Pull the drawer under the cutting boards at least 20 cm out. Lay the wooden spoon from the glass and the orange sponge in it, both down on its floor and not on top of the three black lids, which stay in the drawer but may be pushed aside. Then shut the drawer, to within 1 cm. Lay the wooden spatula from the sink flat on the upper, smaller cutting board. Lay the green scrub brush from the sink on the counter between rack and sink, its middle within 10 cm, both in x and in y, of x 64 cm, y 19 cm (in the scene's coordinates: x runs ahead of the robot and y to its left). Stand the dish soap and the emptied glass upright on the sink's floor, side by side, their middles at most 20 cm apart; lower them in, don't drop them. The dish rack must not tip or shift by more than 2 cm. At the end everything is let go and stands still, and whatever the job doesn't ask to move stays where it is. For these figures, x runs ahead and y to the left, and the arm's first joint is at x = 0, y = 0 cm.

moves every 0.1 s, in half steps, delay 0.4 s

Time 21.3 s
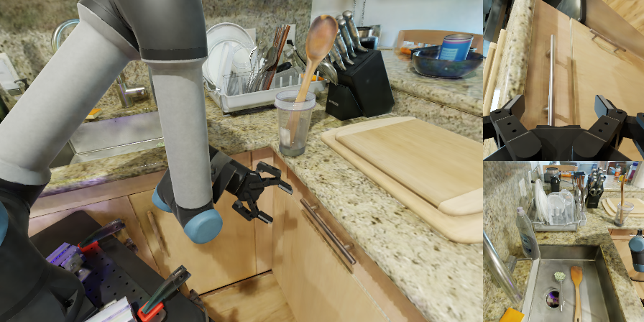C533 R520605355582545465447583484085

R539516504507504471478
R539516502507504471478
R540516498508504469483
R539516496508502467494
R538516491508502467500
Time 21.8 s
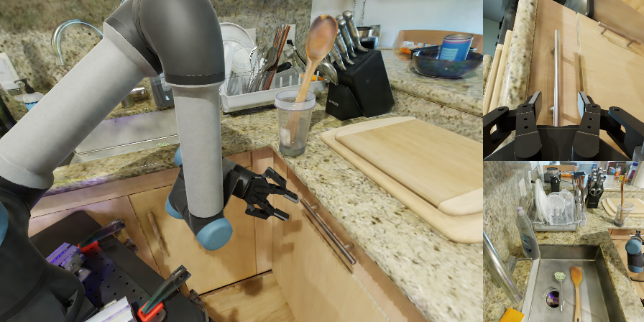C533 R525607357586536465457590487043

R538516487508502467500
R534514486508502473500
R532512485507500479500
R529510488504500487500
R526508489502500492500
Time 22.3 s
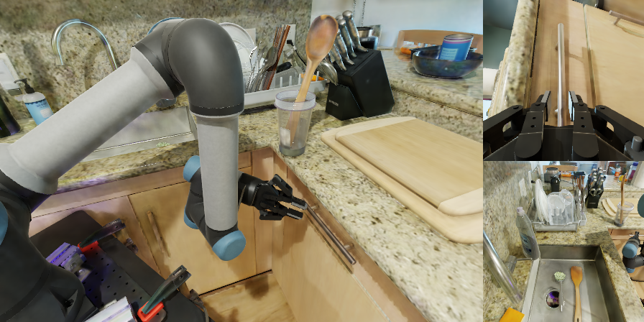C533 R531609357591523465473596492023

R524506491
R522504490
R517504493
R510502495
R505502497500500500493
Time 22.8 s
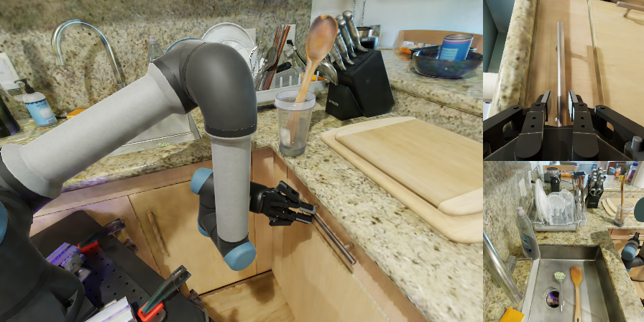C533 R536611355593514465483598495023

R503502499500500500493
R500500500500500500490
R500500500498500499490
R500500500498500499491
R500500500500500500494
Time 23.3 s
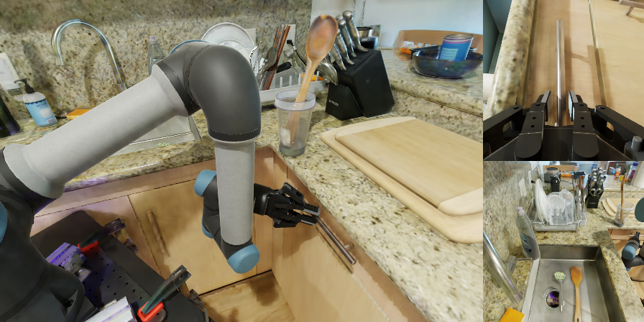C533 R539611354593514465483598495023

R500500500500500500485
R500498500500500500487
R490498497498500508488
R481498494495500515488
R469498490490500531488
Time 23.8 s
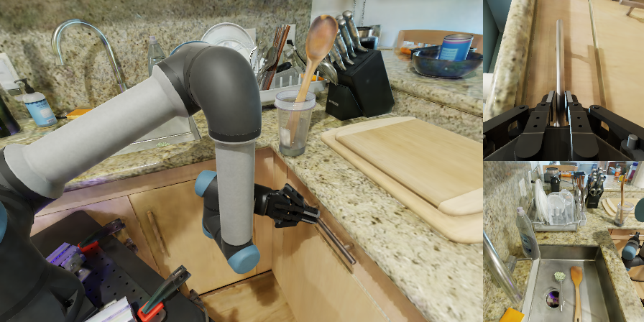C533 R539611354593514465483598495013

R462498488487500542490
R456498486484500552490
R454500486482500557490
R450500484481500559490
R448500484482500557490
